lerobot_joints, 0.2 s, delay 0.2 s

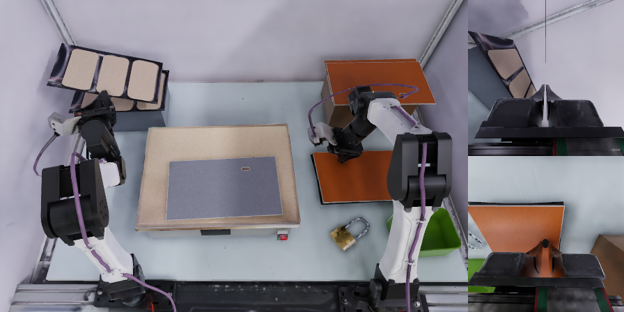R joints 4 122 95 -64 -20 -91, 402 -250 45, -2 35 -94, 100 9 1, 12. L joints 15 99 41 65 -13 -72, 471 432 226, 88 46 12, 3 -30 95, 2. Camera -169 34 937, 54 3 -84, 4 -100 -2
{"right_j1.pos": 4.5, "right_j2.pos": 121.8, "right_j3.pos": 95.2, "right_j4.pos": -64.0, "right_j5.pos": -20.3, "right_j6.pos": -90.9, "right_grip.pos": 14, "left_j1.pos": 14.7, "left_j2.pos": 99.2, "left_j3.pos": 41.0, "left_j4.pos": 64.9, "left_j5.pos": -12.8, "left_j6.pos": -71.5, "left_grip.pos": 2}

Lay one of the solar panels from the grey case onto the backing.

{"right_j1.pos": 4.5, "right_j2.pos": 121.6, "right_j3.pos": 95.2, "right_j4.pos": -64.1, "right_j5.pos": -19.9, "right_j6.pos": -90.8, "right_grip.pos": 32, "left_j1.pos": 14.7, "left_j2.pos": 99.2, "left_j3.pos": 41.0, "left_j4.pos": 64.9, "left_j5.pos": -12.8, "left_j6.pos": -71.5, "left_grip.pos": 0}
